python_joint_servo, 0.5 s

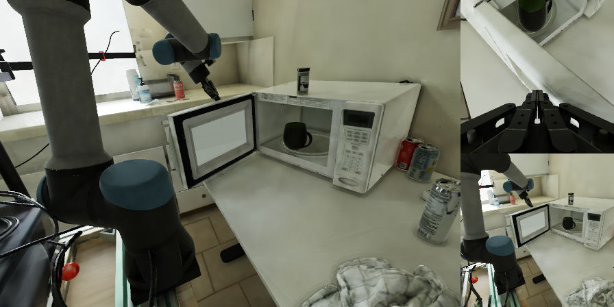R joints -129 -77 99 -118 -120 76, 356 461 296, 45 -23 -86, -46 -89 0, 1. Camera 28 -392 469, 35 84 -42, 90 -42 -9
arm.servo_j([-2.248, -1.350, 1.724, -2.061, -2.087, 1.334])
arm.gripper.move(0.001)

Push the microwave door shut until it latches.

arm.servo_j([-2.322, -1.418, 1.803, -2.144, -2.017, 1.144])
arm.gripper.move(0.000)
